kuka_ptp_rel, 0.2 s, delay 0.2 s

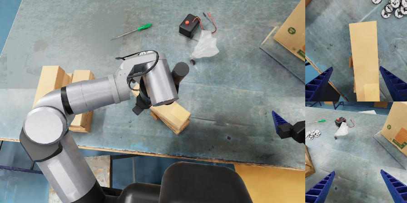R joints 74 -79 -108 -140 -113 48 -75, 340 -307 264, 78 24 -58, 29 -96 0, 103. L joints 51 162 85 -100 111 88 -29, 379 132 162, 17 22 -96, 78 -62 0, 103. Camera 135 29 870, 31 13 -94, 10 -99 -10

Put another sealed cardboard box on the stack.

L: PTP_REL {A1 -0.26, A2 2.75, A3 0.26, A4 2.34, A5 0.72, A6 0.32, A7 -1.05}
L: GRIP(103.2)
